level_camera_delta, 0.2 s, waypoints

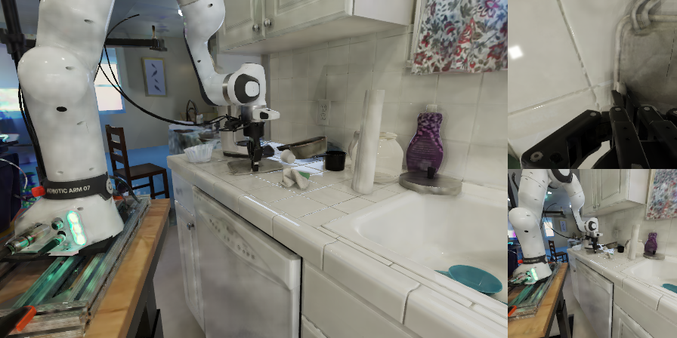R -3 262 953, 0 100 -2, -27 2 96, 9. Camera 284, -1 27 96, 100 3 0

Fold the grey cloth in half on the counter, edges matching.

R499485500500500500492
